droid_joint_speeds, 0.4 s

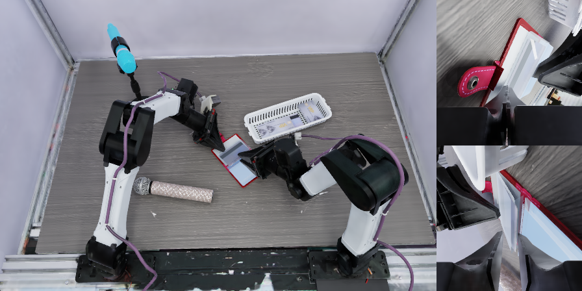R joints 31 105 27 46 -4 87, 316 -48 27, 68 52 -52, -42 -31 -86, 16. L joints -21 138 98 -40 53 -14, 361 21 16, -18 -78 -59, -10 -58 81, 0. Camera -166 14 960, 49 2 -87, -1 -100 -2

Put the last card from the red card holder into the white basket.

[-0.01, 0.00, 0.00, -0.01, 0.00, 0.00, 0.81, 0.00, 0.00, 0.00, 0.00, 0.00, 0.00, 1.00]
